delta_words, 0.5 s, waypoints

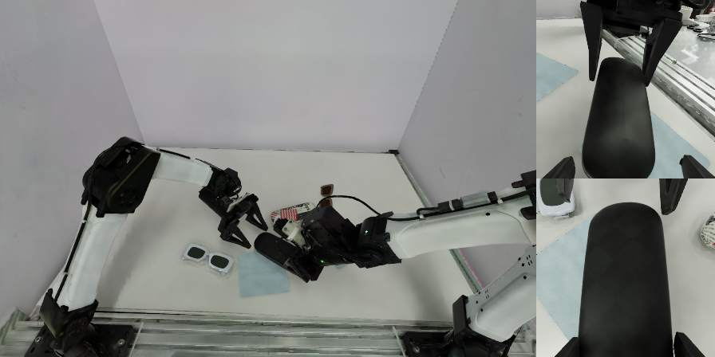R 71 574 364, -50 78 38, 56 -5 83, 60. L -28 569 429, 76 31 -57, -56 -14 -82, 74. Camera 656, 1 65 76, 100 -1 0

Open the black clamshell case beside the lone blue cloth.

R right 1 up 1 near 2 tipaway 0 close 10 L right 5 down 5 away 1 tipaway 1 tipright 1 close 1
